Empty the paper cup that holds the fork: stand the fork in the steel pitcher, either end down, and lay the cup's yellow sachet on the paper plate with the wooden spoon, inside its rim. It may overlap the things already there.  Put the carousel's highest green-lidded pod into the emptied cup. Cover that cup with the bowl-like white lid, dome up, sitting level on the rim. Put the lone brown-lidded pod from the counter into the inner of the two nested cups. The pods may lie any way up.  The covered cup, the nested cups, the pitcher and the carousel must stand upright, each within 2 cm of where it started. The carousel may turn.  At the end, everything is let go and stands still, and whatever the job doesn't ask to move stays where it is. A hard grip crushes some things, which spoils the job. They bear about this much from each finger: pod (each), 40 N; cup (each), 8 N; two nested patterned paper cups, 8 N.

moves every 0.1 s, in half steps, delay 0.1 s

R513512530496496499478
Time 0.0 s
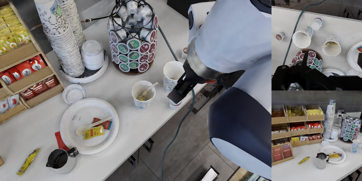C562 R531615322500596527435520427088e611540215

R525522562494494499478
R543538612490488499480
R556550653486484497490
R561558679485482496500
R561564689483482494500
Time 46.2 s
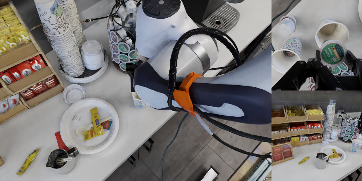C562 R509654345499599511400499495049e580537255

R474538504480496497490
R477524500486496497490
R480512499490496498490
R482504497490496499490
R483504496492498500490
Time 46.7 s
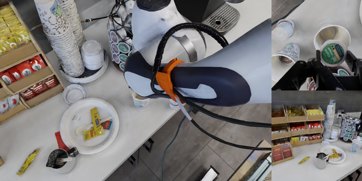C562 R508659346500600504400500494049e574539260

R483504496492498500490
R484506498494498499490
R488506499
R492506500
R496504499
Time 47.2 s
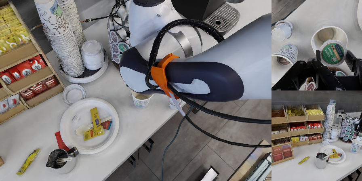C562 R506659346500600501400500493049e573540262

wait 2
R502496499
R502496499
R502496499
R502498499
R502498499
R502498499
R502498499
R500510498
R500524500
R498544500
R498564501
R495568505
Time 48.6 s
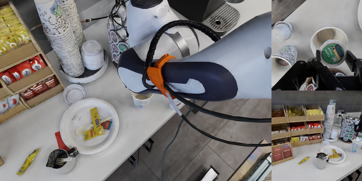C562 R506661345501600500400501493049e572541263

R495566505
R495558505
R495550503
R495542503
R497536503
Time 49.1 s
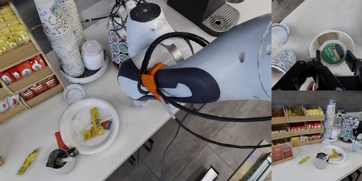C562 R506670345502600499400502493049e568543266

R495528503
R495522503
R495516503
R495514503
R495514503
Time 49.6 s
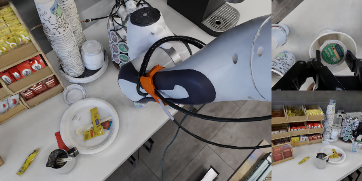C562 R506673345502600500400502493049e567543267

R498514501
R498510500
R498506500
hold
hold
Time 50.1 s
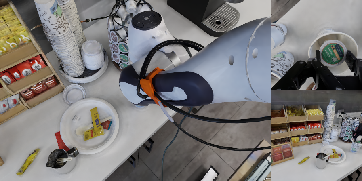C562 R506675346501600501400501493049e566544267

hold
hold
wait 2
R501498502
R501498502
hold
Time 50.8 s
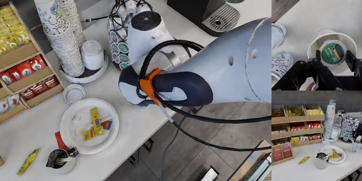C562 R505675345500600501400500493049e566544267

hold
hold
hold
R500496500498500500514
R500496500498500500506
R500498500498500500506
